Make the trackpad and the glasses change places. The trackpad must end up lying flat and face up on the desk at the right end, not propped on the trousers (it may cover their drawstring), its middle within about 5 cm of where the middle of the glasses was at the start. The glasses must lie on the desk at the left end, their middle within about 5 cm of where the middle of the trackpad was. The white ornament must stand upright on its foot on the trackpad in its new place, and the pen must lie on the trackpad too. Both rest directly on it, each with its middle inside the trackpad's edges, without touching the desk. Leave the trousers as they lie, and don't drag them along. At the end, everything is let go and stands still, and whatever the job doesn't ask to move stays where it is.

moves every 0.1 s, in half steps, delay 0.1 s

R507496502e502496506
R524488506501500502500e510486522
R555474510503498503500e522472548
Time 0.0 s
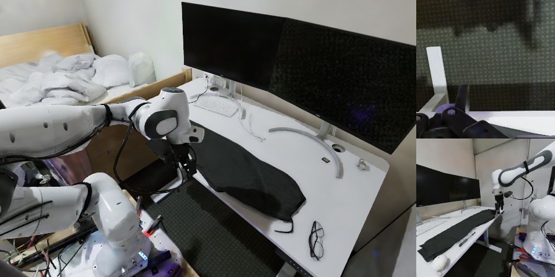C542 R478669381503599484435514575089e392580311

R596458515505498505500e542456577
R639446513507496509500e568442608
R679444508507496510500e601432630
R715450496508496512500e636432643
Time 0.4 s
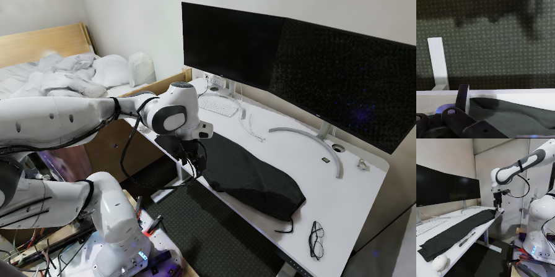C542 R492662381504599488434512574089e397576319

R745462477510496514500e670440641
R767476452510496514500e700454629
R701490462508496512500e663472591
R707502440509496510500e676488571
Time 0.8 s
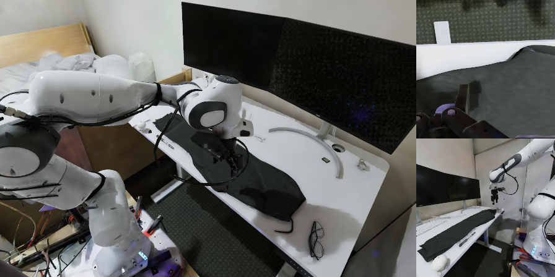C542 R525657374500600492433506574089e415569334

R716512412510494506500e682506551
R738516371511494503500e696522532
R681516397509496502500e655522519
R677528377509496502500e657534504
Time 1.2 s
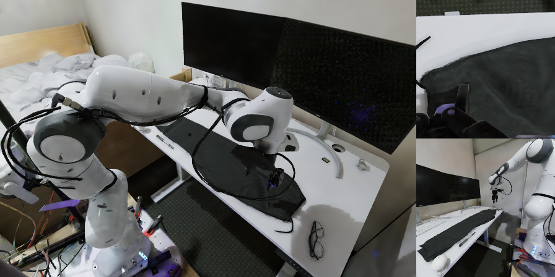C542 R556660355498600495431502573089e440570340

R667536368508496500500e651544491
R663540348508494498500e649554475
R647544344510496497500e637558464
R621540368508496498500e614554462
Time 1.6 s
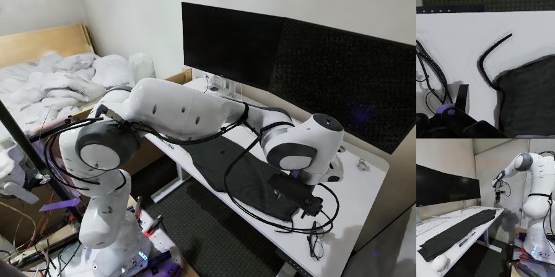C542 R574665334499600497431502572089e456574339

R588528415508496498500e583544470
R559510465505496496500e551528482
R537496498505496496500
R524488510505496496500
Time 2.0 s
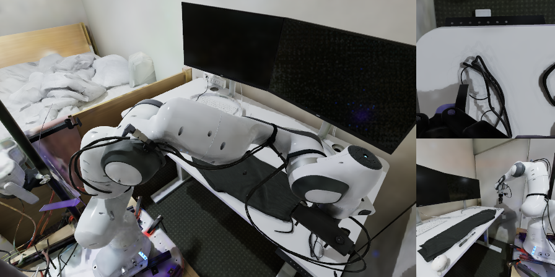C542 R583670323499600498430501572089e466579335

R517486508
R513490503
R510492499
R508496500
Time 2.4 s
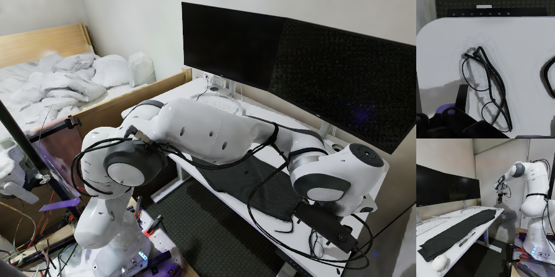C542 R585669324500600499429501571089e467580335

R504498501
hold
hold
hold
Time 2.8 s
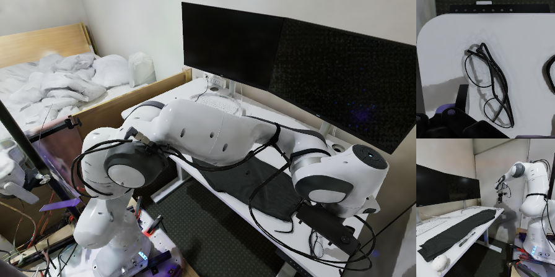C542 R586669324501600500429500571089e467580335

hold
hold
hold
hold
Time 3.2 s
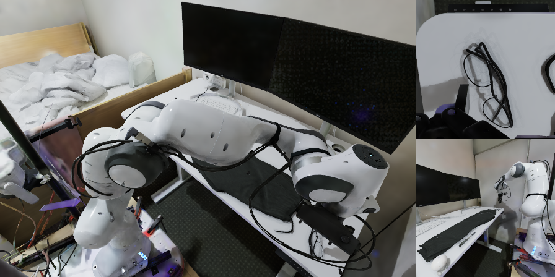C542 R585669324500600500429500571089e468580335

R502504501500498500494
R505508503500496500494
R509512504500494500495
R512516507500494500500
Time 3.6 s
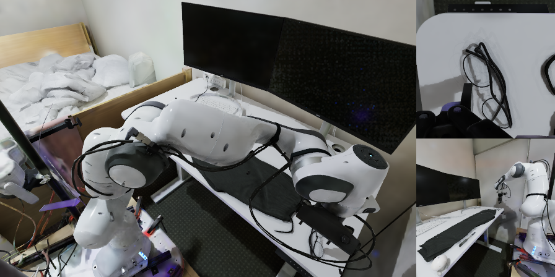C542 R585669324500600500428500570082e468580335

R517518508500494500500
R517518508500494500500
R519518507499492498500
R519516507498492499500
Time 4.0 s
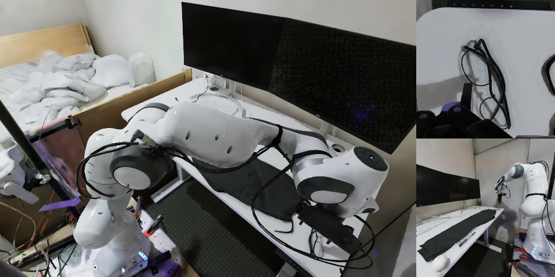C542 R587672325499600501426499567082e470582335

R521516507498492499500
R518512503497494497500
R518512503497494497494
R518514503497494497494
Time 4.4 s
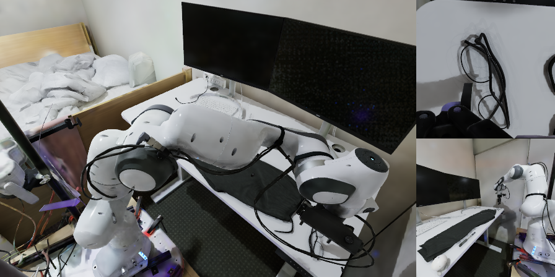C542 R588674326498600501424498565081e472583335

R520514505497492497500
R522516504497492497500
R524518504497492497500
R524518504496492495500
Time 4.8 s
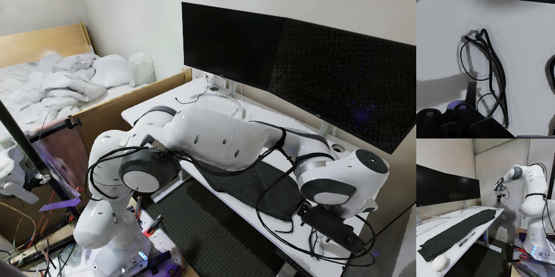C542 R589676327498600502422497562076e473584335

R524518504496492495500
R524518506496492495500
R524518506496492495500
R521514502496494495500
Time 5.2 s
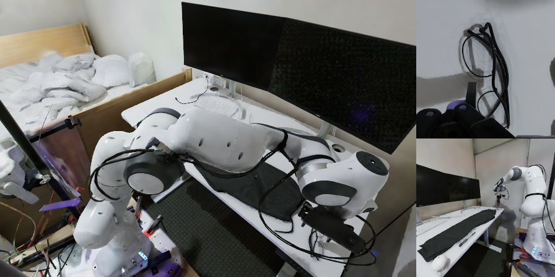C542 R591678328498600502420497560076e475585334

R521514502496494495495
R521516502496492495495
R522518504497492497500
R522518504495492497500
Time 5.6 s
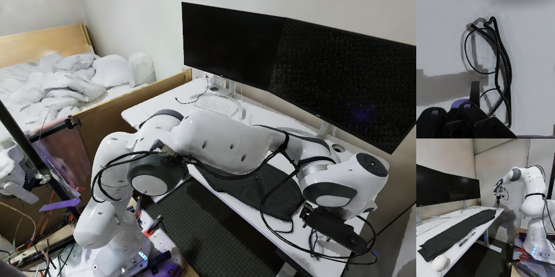C542 R592680329498600502418497557071e476586334

R524520504495492495500
R524520504495492495500
R523520502495492495500
R521518502495492495500
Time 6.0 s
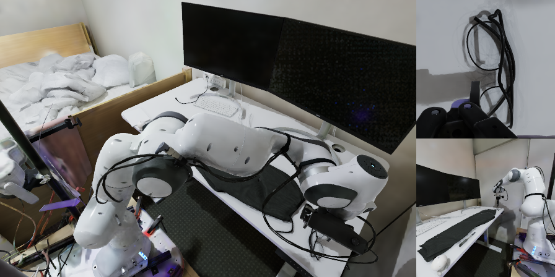C542 R594683330498600503416497555071e478588334

R523518502495492495500
R521514500495494495500
R518516499495496495500
R516518500495496495500
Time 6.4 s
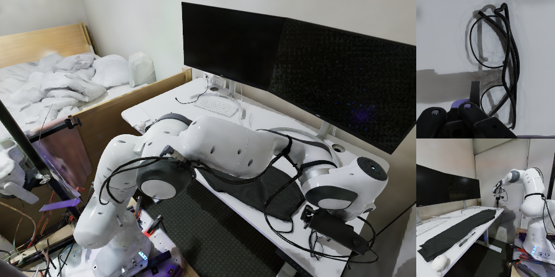C542 R595684331498600503415497553071e480589334

R515520500495496495500
R515522500495496495500
R514524498495496495500
R512524499495496495500
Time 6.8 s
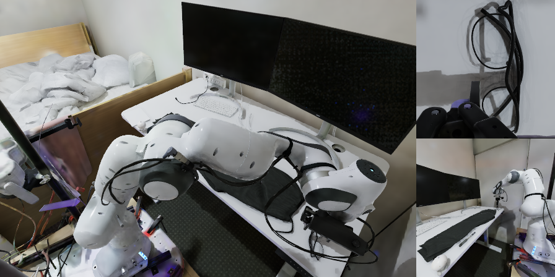C542 R596687331498600503415497552071e481590334

R512524499493496496500
R512524499493496496500
R512522499493496496500
R510518497493496496500
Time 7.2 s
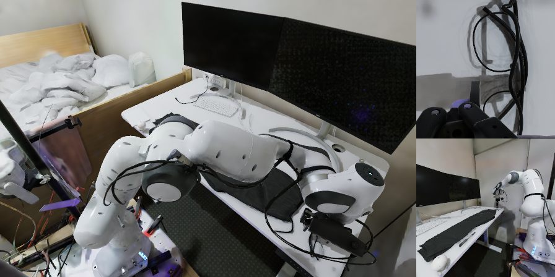C542 R596690331498600503415496552071e482591334

R510518497493498496500
R509518495492498494500
R509520495492498494500
R507524496493498496500
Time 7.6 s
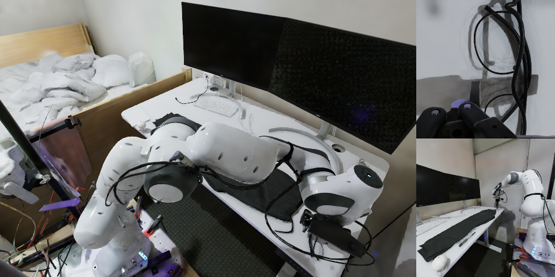C542 R597692331498600503414497552071e483592334

R505526496493498496500
R505522496493498496500
R503522497493498496500
R503522497493498496500
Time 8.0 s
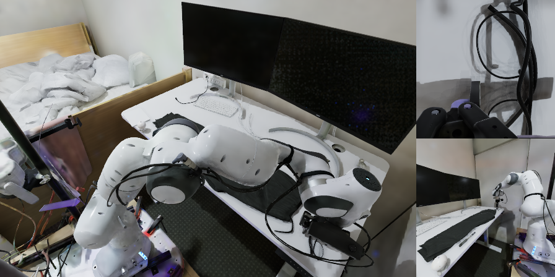C542 R597695331498600503415496552071e484593334

R503520495493498496500
R503522495492498494500
R501522496492498494500
R501522496493498496500
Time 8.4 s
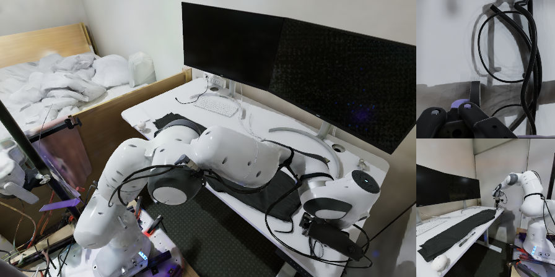C542 R598696331498600503415497552071e484594334

R497528497493498496500
R500500500500500500500
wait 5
R498492499498500499500
R494484493493500496500
R494486493493500496460
R492486494493500496460
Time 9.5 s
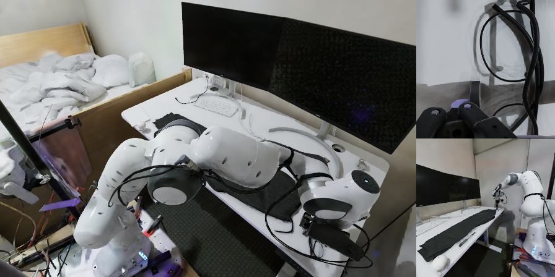C542 R598696331499600503415497552068e484594334

R492488494493500498460
R492490494493500498460
R490494494493500498460
R490496494493500498462
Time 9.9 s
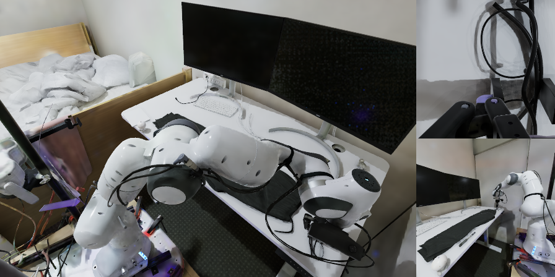C542 R598695331500600503414498552036e484593334

R488496495493500498465
R488496495493500498465
R491496496496500499465
R495498495
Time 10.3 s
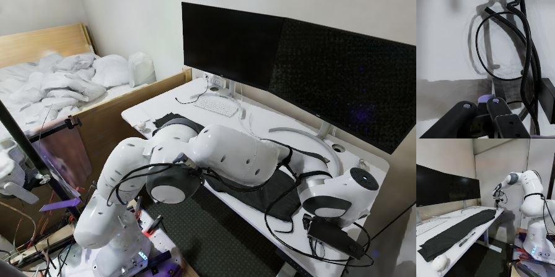C542 R597695331499600501414499551036e483592334

R499498496
R501498496
hold
R505476503499510498490
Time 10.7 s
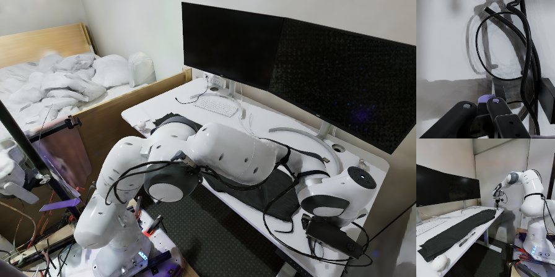C542 R596695330500600500414500551035e482591335

R510454506500518500490
R513452511500530500490
R517456516501540502490
R517472518501548504490
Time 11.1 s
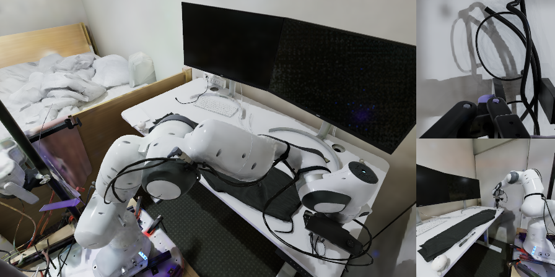C542 R598688331502600499424502565035e481590336

R520486519503552503490
R522496521503552503490
R524502520505552505490
R527506522505554505490
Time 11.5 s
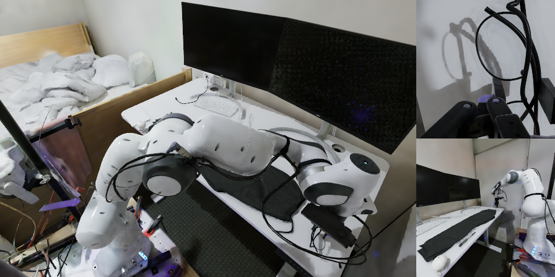C542 R599686333503600498441503580035e481591337

R529508523505554505490
R532510524505554505490
R532510524507554504490
R532510524507554504490
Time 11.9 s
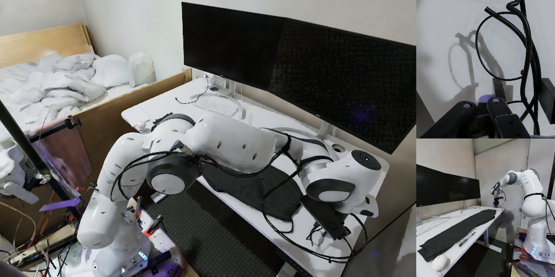C542 R602686335502600497469503595035e483592339

R531510522507554504490
R531510522507554504490
R530510525505552505490
R530510525505552505490
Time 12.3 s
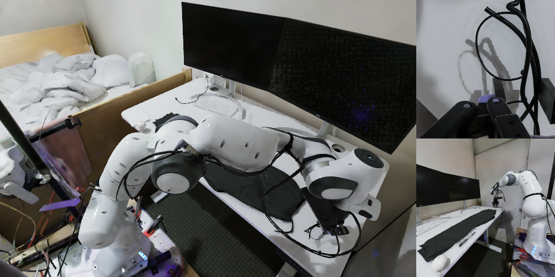C542 R605686337503600497496503600035e485595341

R530510527505552505490
R530512527507554504490
R530512527507554504490
R530512525505554505490
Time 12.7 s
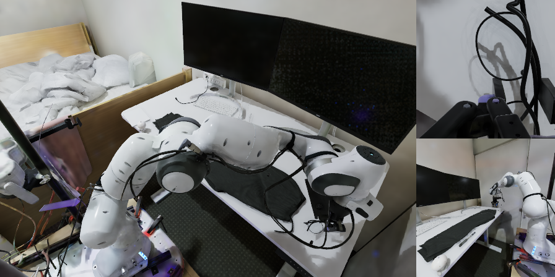C542 R607686339503600497524502597035e487597343

R528512525506552507490
R528512527505552505490
R530514527505552505490
R530518527505552505490
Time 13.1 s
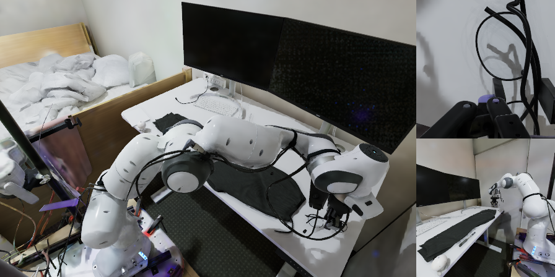C542 R610686341502600497549501587035e489600344

R531522529505552505490
R528534527505546505490
R526544526505538505490
R518552520505524505490
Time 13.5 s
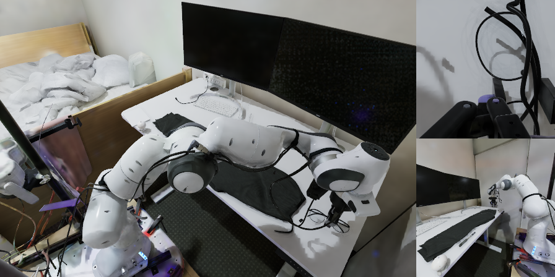C542 R612688344502600497568501574035e492603346

R515556517505512505490
R512542513507506504490
R514528513507502502490
R516518512507502502490
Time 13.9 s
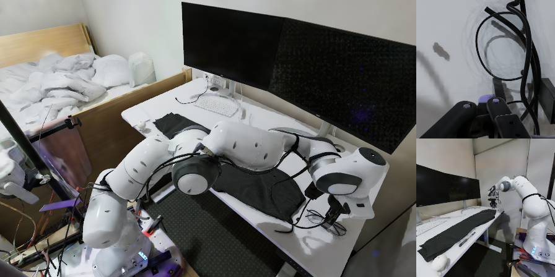C542 R612693344500600497571502571035e493605346

R516512512506500500490
R514512513506500500523
R514514513507500502523
R513512511504500501523
